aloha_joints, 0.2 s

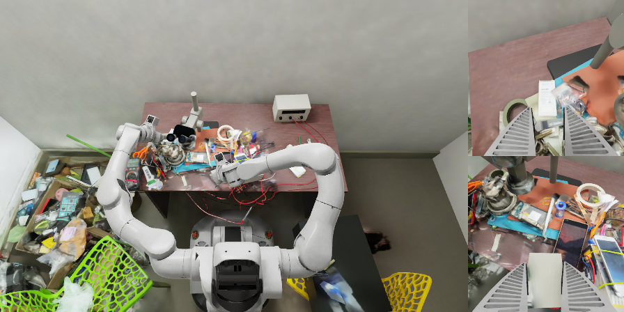R joints 47 -21 -123 -123 155 -3 -51, 467 77 155, 42 20 -88, 43 -90 0, 57. L joints 1 57 65 -67 -56 56 -25, 713 387 115, 51 -19 -84, -36 -93 0, 49. Camera -105 27 1388, 48 -2 -88, 0 -100 2
[0.025, 0.995, 1.135, -1.173, -0.972, 0.977, -0.439, 0.41, 0.817, -0.363, -2.152, -2.145, 2.703, -0.060, -0.886, 0.48]

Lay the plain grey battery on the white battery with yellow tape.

[0.025, 0.995, 1.135, -1.173, -0.972, 0.977, -0.439, 0.41, 0.927, -0.592, -2.263, -2.253, 2.573, -0.202, -0.782, 0.38]
